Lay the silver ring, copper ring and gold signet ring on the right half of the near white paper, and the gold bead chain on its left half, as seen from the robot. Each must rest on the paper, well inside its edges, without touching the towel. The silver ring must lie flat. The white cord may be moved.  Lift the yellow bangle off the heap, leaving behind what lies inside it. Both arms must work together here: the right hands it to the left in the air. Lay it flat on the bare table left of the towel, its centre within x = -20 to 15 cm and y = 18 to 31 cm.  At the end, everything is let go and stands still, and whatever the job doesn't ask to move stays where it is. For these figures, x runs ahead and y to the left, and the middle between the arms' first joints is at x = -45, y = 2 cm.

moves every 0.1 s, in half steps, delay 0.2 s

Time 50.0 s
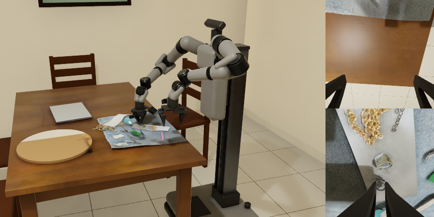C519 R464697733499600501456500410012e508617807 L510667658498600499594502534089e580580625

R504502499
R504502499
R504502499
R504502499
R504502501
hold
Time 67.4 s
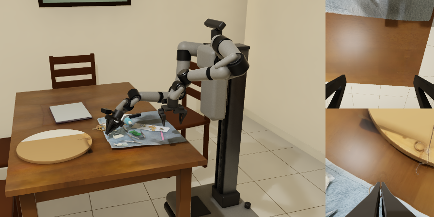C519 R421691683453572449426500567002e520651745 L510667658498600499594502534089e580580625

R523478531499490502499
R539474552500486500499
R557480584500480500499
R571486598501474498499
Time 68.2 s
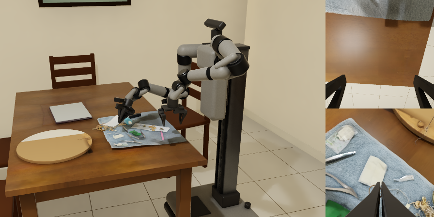C519 R436682702465571439413500550002e528658771 L510667658498600499594502534089e580580625

R565514579500476500499
R557522567503480499499
R545530546501486498499
R533530533500488500499
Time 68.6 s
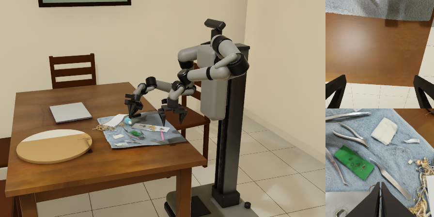C519 R451684725477572435406499533002e542658792 L510667658498600499594502534089e580580625

R518534515498494499499
R508536507
R501534503
R497530501
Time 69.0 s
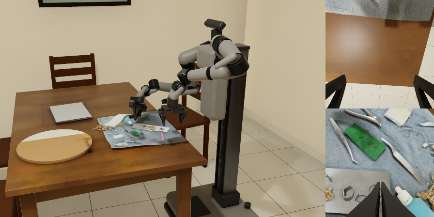C519 R457690731482572433403500526002e548658796 L510667658498600499594502534089e580580625

R494520498
R499514497
R497506497
R496502499
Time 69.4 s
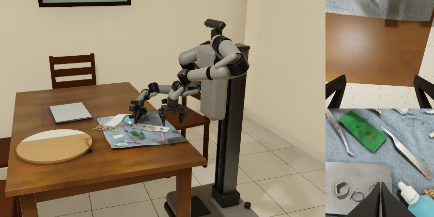C519 R457696731482573434403500526002e549658796 L510667658498600499594502534089e580580625

hold
R496498499
R496498499
R496498499
hold
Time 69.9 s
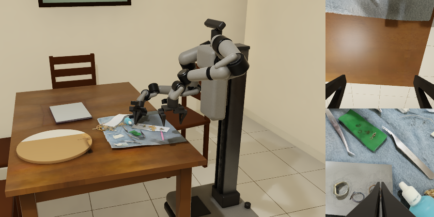C519 R457697731482573434403500526002e550658796 L510667658498600499594502534089e580580625

hold
hold
hold
R500500500500500500514
R500500500500500500511
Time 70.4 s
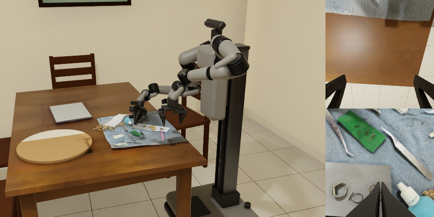C519 R457697731481572433404499526002e550658796 L510667658498600499594502534089e580580625

R500500500500500500508
hold
hold
hold
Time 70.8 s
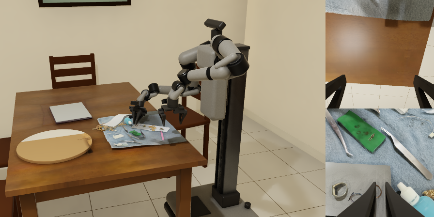C519 R457696731481572433404499526012e550658796 L510667658498600499594502534089e580580625

R500494500
R500490500
R500474500
R501456498
R484446492503504499500
R467448492506510496500
